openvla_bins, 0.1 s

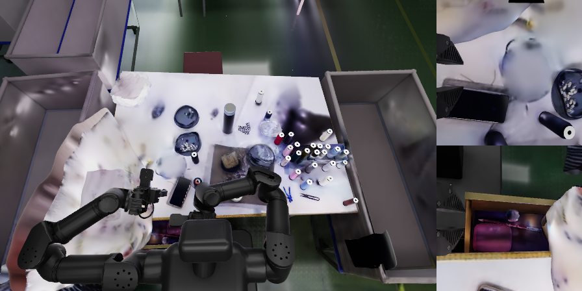R -146 406 1119, -33 51 79, -7 -85 52, 21. L -284 222 1107, 3 10 99, 99 14 -5, 31. Camera 1487, 1 -39 -92

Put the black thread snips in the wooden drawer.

137 124 123 123 132 127 59 128 128 128 128 128 128 74
